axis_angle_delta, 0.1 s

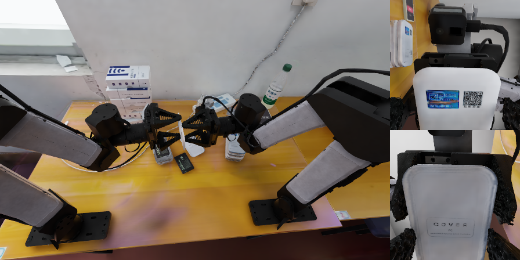R 198 -16 178, -14 99 -1, -2 -1 -100, 63. L 219 7 177, 14 -99 1, 2 1 100, 85. Camera -90 2 553, 62 -10 -78, -8 -99 6

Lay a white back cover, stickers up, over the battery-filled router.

right gripper: 6.0
left position: 0.0 0.0 0.0; gripper: 8.1
